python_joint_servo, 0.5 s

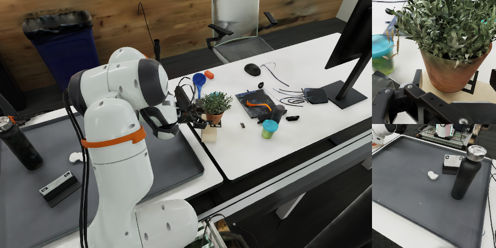R joints -7 34 -22 -118 -91 129 -32, 465 -450 97, -9 -93 -36, -100 9 1, 88. Camera -203 -9 892, 61 -30 -73, -44 -90 0
arm.servo_j([-0.117, 0.593, -0.386, -2.057, -1.580, 2.258, -0.550])
arm.gripper.move(0.088)

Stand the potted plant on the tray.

arm.servo_j([-0.168, 0.661, -0.401, -1.988, -1.611, 2.313, -0.538])
